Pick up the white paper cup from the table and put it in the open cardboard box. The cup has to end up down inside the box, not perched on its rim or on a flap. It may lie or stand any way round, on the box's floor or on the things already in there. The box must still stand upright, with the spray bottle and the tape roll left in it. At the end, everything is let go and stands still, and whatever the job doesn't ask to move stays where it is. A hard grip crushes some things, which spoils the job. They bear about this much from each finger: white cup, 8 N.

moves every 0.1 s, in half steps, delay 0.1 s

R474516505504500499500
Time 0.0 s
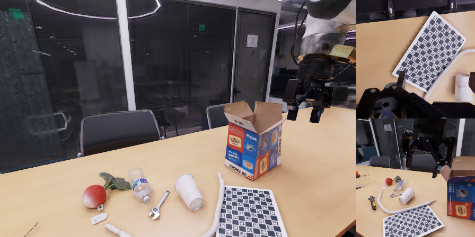C517 R581541361485597482407480469088e617454256

R450532510507500500500
R443536511509500498500
R428544512509502498500
R421546515509504498500
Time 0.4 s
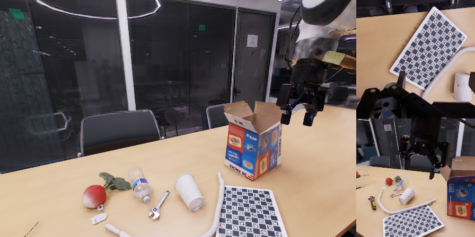C517 R576545362486598485407482467088e616454257

R416550518510504500500
R412552519512504499500
R410554520513506500500
R410554518513506500500
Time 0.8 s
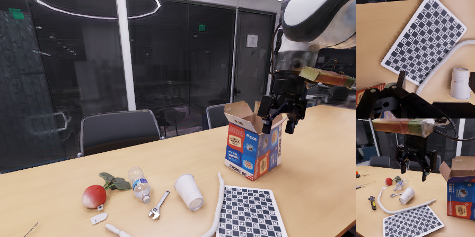C517 R565552364487599491407485466088e614453261

R410554518513504500500
R410552518512504499500
R410552520510504500500
R407552520511504502500
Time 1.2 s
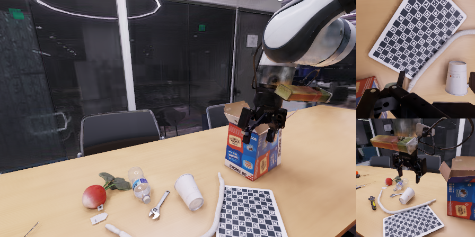C517 R553560366488599498407488466088e610452266

R407552520511504502500
R410552520513504500500
R407552520513504500500
R408550522513504500500
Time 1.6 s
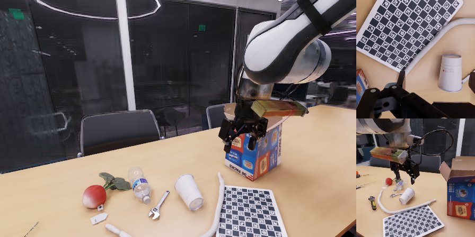C517 R540567368488599504407491465088e605451274

R410548523513502498500
R408548527513502498500
R407550530515502496500
R406550531513502498500
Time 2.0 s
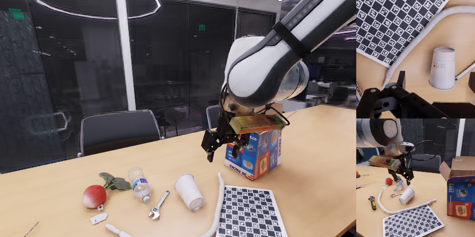C517 R530573369489599510407493465088e599451280

R409558532514502499500
R414562532513502500500
R423560531510502500500
R437550525508502501500
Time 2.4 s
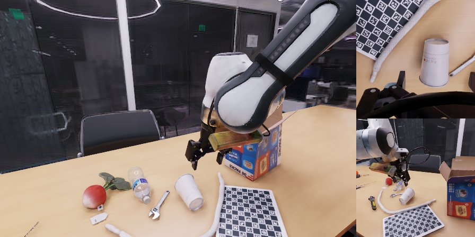C517 R519581372491598517407497464088e592453290

R451544525507502500500
R463538523506502501500
R471534522506502501500
R476530521
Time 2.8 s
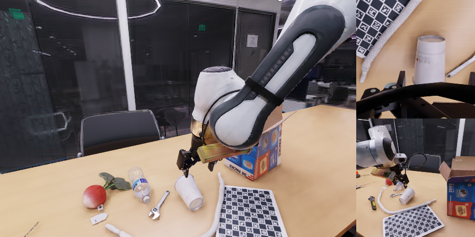C517 R512589374491598520407499464088e586456298

R479524518
R480520517506502501500
R482518516
R482516516
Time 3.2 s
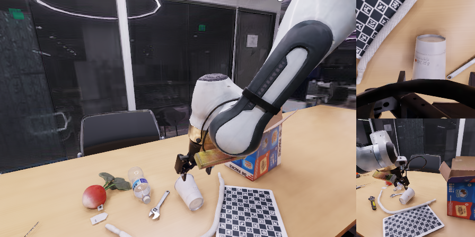C517 R510593376492597522407500464088e583458302

R482518513
R485512514
R487506512
R488502511
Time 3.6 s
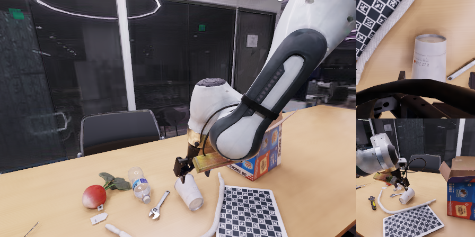C517 R509595376492597522407500464088e582459304

R488498511
R490498510
R490498510
R490500507
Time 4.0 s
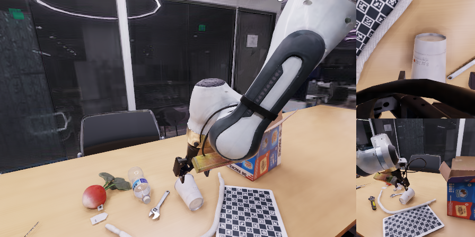C517 R509596377492597523407500465088e581459305

R494500505
R497502502
hold
hold
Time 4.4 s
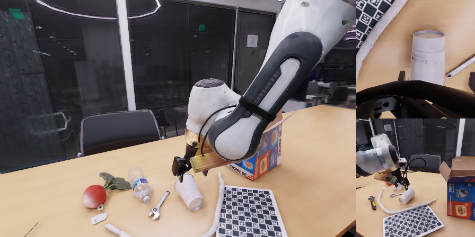C517 R508596378491597524406500465088e581460305

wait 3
R501528502
R501558504
R501564504
R499578508
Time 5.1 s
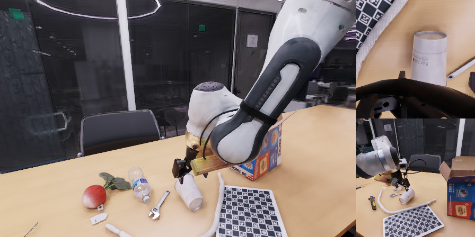C517 R508599378491597524406500465088e579461307

R494574515
R490568517
R491548514
R490540513
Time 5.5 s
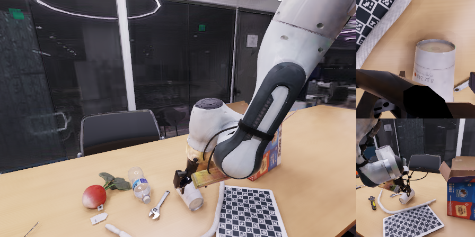C517 R509610379491597523406500465088e574466313

R490532513
R491530512
R493528510
R494524509
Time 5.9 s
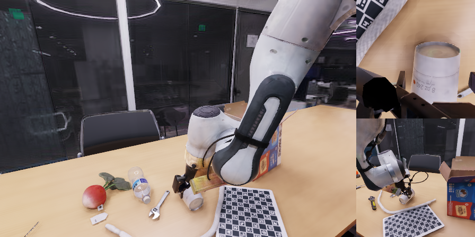C517 R508614380491597523406500465088e571469316

R496522508
R496520508
R496518508
R496516508
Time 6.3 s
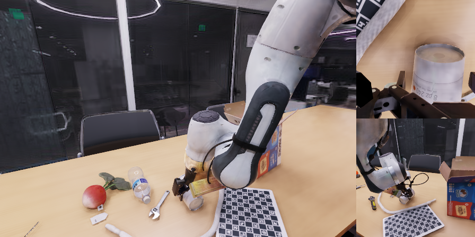C517 R507618381491597523406500465088e569471318

R496510505
R496506505
R497502502
hold
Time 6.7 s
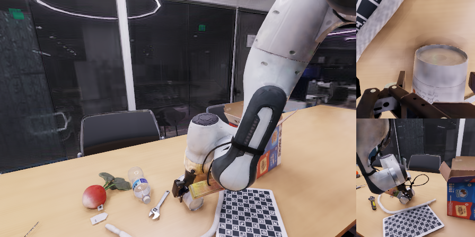C517 R507620382491597523406500465088e568473318

hold
hold
R500500503501502502480
R501500502501502502480
R500500500500500500483
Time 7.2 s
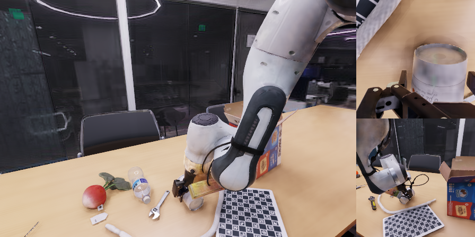C517 R507620382491597524406500465080e568473318

R502500499500500500494
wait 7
R496470495
R494438492
R495392494500496500500
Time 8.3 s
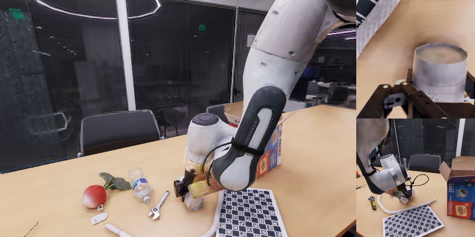C517 R506619382491597524406500465069e568472318

R504352495
R526326501499490496500
R535364496499490496500
R548366494498488494500
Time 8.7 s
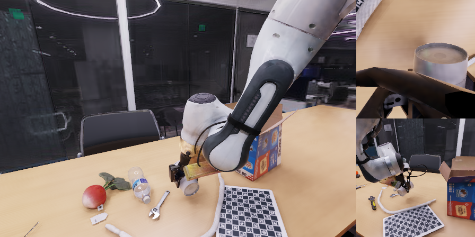C517 R503605384489596525406498465069e574466314

R560370497495484494500
R566360505494480495500
R576348515494478495500
R584346519494478495500
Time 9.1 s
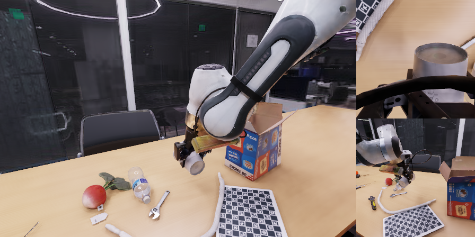C517 R508584388488596524409499459069e585458303

R591352524492478493500
R592360528492478493500
R595372539491478494500
R598382546490480497500
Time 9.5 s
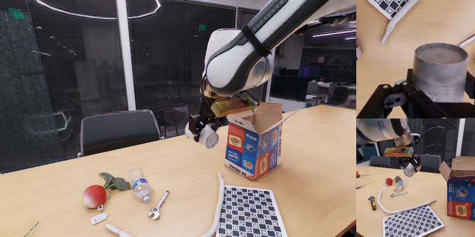C517 R520565393489597522412501453069e592453293

R591406547490482497500
R581424544492484499500
R572440538490486500500
R547458522490488500500
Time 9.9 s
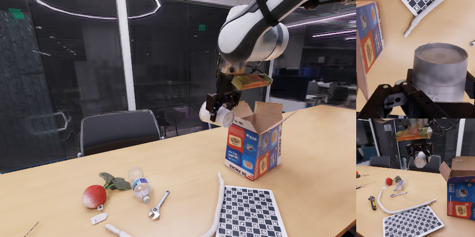C517 R536549403491598519415502447069e597452289

R547462525491488502500
R549466531491488502500
R559466541491488502500
R549474535491490502500
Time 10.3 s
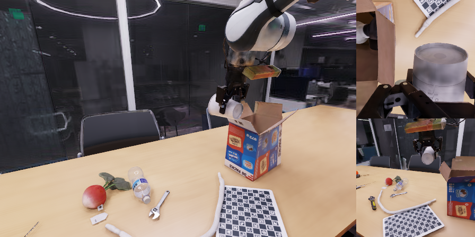C517 R545544408492598517417502445069e598452290

R550478540491490502500
R550484543491490502500
R556484551491488502500
R544486542492490503500
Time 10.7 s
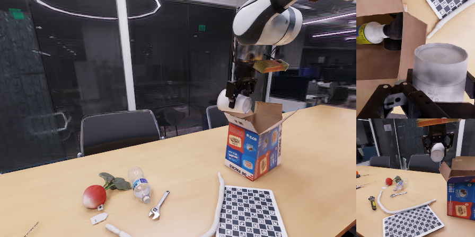C517 R555541414493599515417503444069e599452292

R547488545492490503500
R551490547492490503500
R557490552492490503500
R545490543492490503500
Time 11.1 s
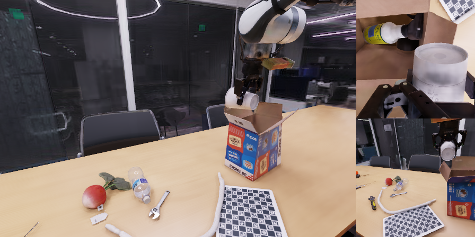C517 R565540421494599514418503443069e599453297

R548494547494490505500
R549494551494490505500
R557496555494490505500
R545496546494490505500
